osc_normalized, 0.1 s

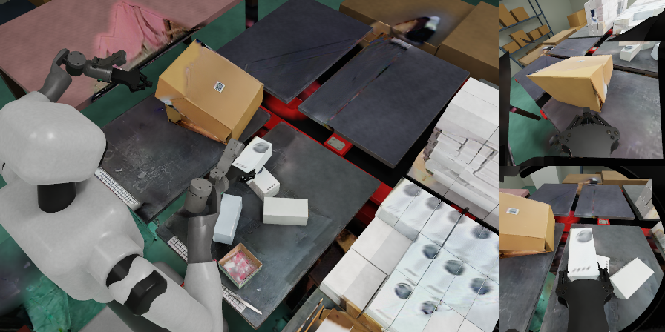R 484 -66 142, 85 13 -51, 16 -99 0, 61. L 519 424 166, 66 -62 -43, -74 -63 -21, 0. Camera -46 -560 1176, 43 38 -82, 67 -75 0

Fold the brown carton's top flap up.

[-0.003, 0.007, 0.002, 0.000, 0.000, 0.000, 0.44, 0.000, 0.000, 0.000, 0.000, 0.000, 0.000, 1.00]
